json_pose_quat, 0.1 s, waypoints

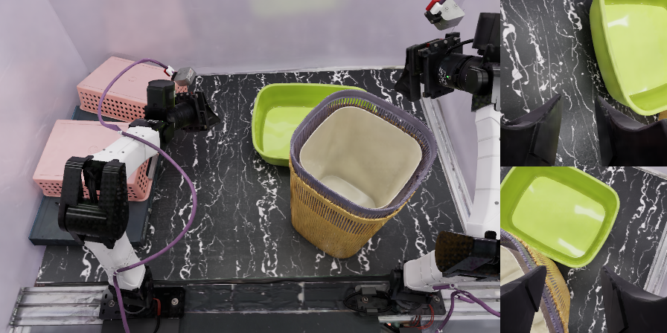R 349 -289 384, 77 32 -55, 38 -92 0, 55. L 452 147 146, 69 -53 -49, -32 -83 45, 34. Camera -193 23 952, 52 2 -85, -1 -100 -3
{"right": {"position": [0.349, -0.289, 0.384], "rotation": [0.095, -0.863, -0.171, -0.466], "gripper": 0.055}, "left": {"position": [0.452, 0.147, 0.146], "rotation": [0.285, 0.862, -0.046, 0.416], "gripper": 0.034}}

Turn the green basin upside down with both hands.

{"right": {"position": [0.335, -0.249, 0.387], "rotation": [0.204, -0.799, -0.355, -0.440]}, "left": {"position": [0.474, 0.081, 0.118], "rotation": [0.530, 0.809, 0.110, 0.231]}}
